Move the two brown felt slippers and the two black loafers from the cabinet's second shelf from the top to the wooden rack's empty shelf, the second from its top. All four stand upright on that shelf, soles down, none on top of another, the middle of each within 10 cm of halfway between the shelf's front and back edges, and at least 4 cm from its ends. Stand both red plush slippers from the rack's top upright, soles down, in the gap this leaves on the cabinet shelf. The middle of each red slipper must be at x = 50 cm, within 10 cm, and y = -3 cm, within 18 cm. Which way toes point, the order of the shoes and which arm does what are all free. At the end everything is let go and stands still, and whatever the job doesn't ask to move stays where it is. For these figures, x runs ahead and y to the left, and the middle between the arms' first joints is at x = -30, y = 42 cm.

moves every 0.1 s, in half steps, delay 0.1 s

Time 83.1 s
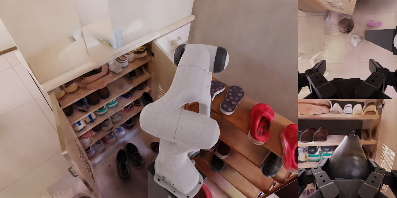C548 R511737427444507583583500556074e552620411 L354641293500600501567501426085e434557206

R552502454
R554504453500502500490
R558502457
R556504453502504499490
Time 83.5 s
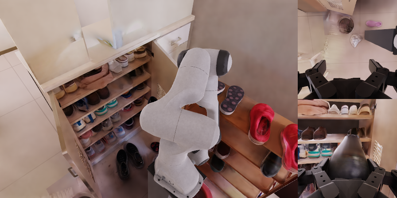C548 R523738418446507584584501554074e556625409 L354641293500600501567501426085e434557206

R555504455502504499490
R554504457
R556502456500506500490
R558502457500508500490
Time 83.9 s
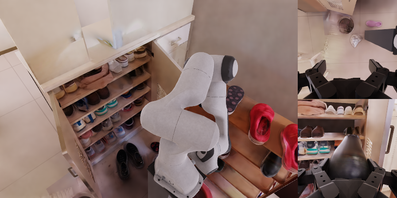C548 R534739409449507586586500551074e563630406 L354641293500600501567501426085e434557206

R557502458500508500490
R558504460500508500490
R560504463500508500490
R560504463500510500490
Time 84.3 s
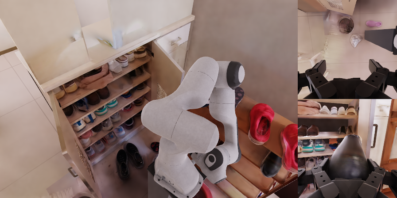C548 R546740401455507589589500545074e570635401 L354641293500600501567501426085e434557206

R563504466500512500490
R566504471500514500490
R566504474500512500490
R567504475501514502490
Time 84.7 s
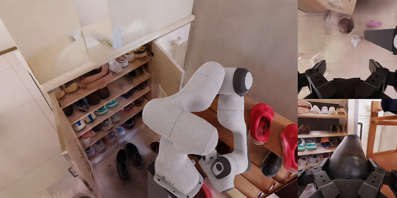C548 R559741394463508593593500537074e578638395 L354641293500600501567501426085e434557206

R569504479501516502490e545498453
R570504480500518500490e545494451
R572504481499520498490
R571504487500520500490
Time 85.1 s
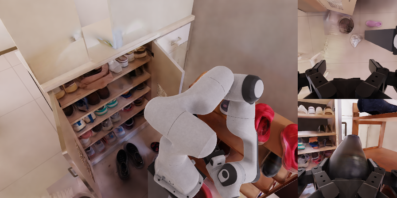C548 R573742389476507597597500525074e586639387 L354641293500600501567501426085e434557206

R567506489500518500490
R571504487500520500490
R574504485500522500490e529488458
R572504484500522500490e528486456
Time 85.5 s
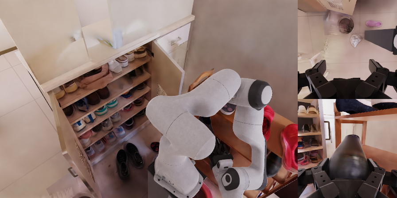C548 R587743387490507599599500510074e591638379 L354641293500600501567501426085e434557206

R572504488500520500490
R574506487498522501490
R570506489498522501490
R569506488500522500490
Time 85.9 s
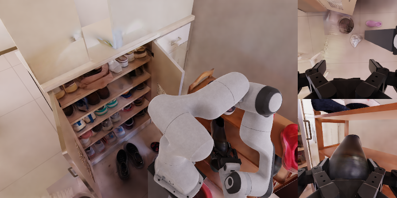C548 R602744384506507600600500494074e595636372 L354641293500600501567501426085e434557206

R574504487500524500490
R573506486500524500490
R573504486498524501490
R572504488500522500490
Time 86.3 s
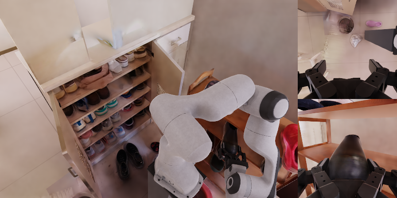C548 R616746381523507597597500477074e598635366 L354641293500600501567501426085e434557206

R574504487500522500490
R574504487500524500490
R570506485498524501490
R563502489498522501490
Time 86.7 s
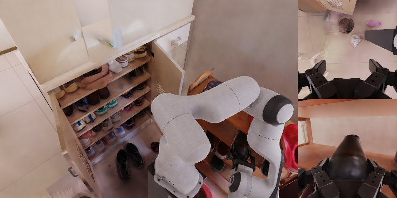C548 R631747378539507592592500461074e600633362 L354641293500600501567501426085e434557206

R543502494500514500490
R536502495500512500490
R533506493500510500490
R534506492500510500490
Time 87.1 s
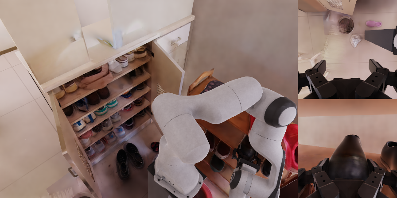C548 R639748377548507587588500452074e601632360 L354641293500600501567501426085e434557206

R525502495500506500490
R513508499
R508512502
R508514502
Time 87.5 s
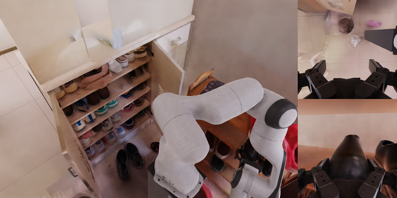C548 R643750376551507586586500449074e601633359 L354641293500600501567501426085e434557206

R509510499500504500490
R508508498
R507508500
R504504500500500500514
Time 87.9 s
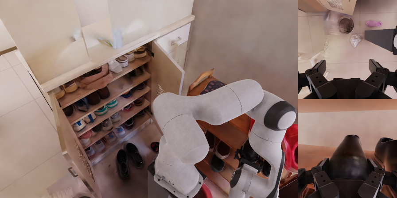C548 R644752377552507585585500448074e601634358 L354641293500600501567501426085e434557206

R504498495500500500511
R501496495500500500511
R501498495500500500506
hold
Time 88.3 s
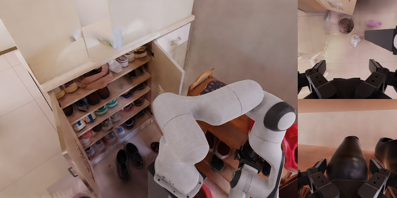C548 R644752377552507585585500448085e601635358 L354641293500600501567501426085e434557206

hold
hold
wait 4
R484494477499500498500
R466490453497500495500
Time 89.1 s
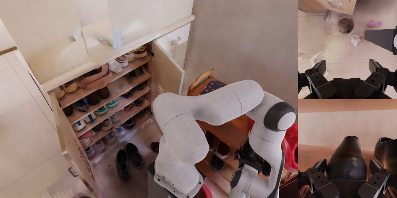C548 R644752376552507585585500448085e601635358 L354641293500600501567501426085e434557206

R465488451
R458472455494498485500
R448454458488494475500
R442440464486494471500
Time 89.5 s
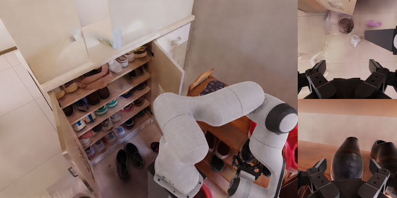C548 R636748366552507585586491449085e602634356 L354641293500600501567501426085e434557206

R453438479485496470500
R470446504484494468500
R476446507483494466500
R480450502484494465500
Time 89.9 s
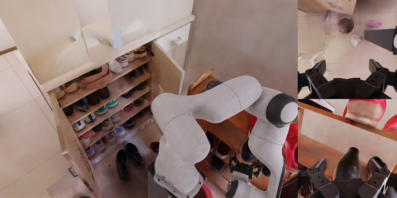C548 R627735363549505587581461456085e600629360 L354641293500600501567501426085e434557206

R485454497485496467500
R493462495485496467500
R497466495484496465500
R501474490484496465500
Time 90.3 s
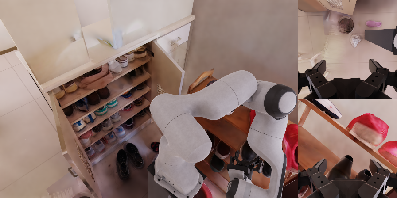C548 R625727362548502588571440463085e599627364 L354641293500600501567501426085e434557206

R504478486484496468500
R506482483484496468500
R507480484484496465500
R504476486484496465500
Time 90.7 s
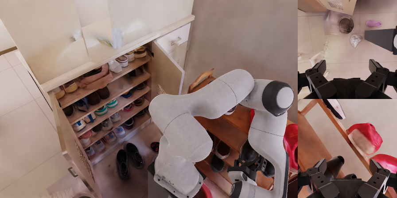C548 R627723359546501589554420473085e598627367 L354641293500600501567501426085e434557206

R502474487485496467500
R497468488485496467500
R494464490484496465500
R491464492483496466500
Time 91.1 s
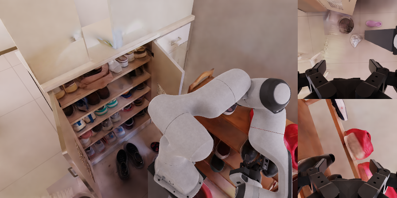C548 R628717356544500590532407484085e597628369 L354641293500600501567501426085e434557206

R492462493483496466500
R493466492485496467500
R494470490486496469500
R497482490491498480500
